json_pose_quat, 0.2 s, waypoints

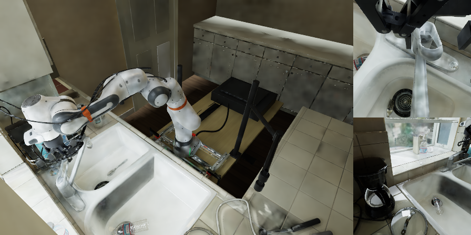R 649 -193 207, 0 -1 -100, 49 -87 1, 66. Camera 741 616 1001, -56 -51 -66, -67 74 0
{"arm": {"position": [0.649, -0.193, 0.207], "rotation": [0.004, 0.968, 0.251, 0.001], "gripper": 0.066}}

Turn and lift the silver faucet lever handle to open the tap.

{"arm": {"position": [0.631, -0.197, 0.251], "rotation": [0.000, 0.968, 0.250, -0.001]}}
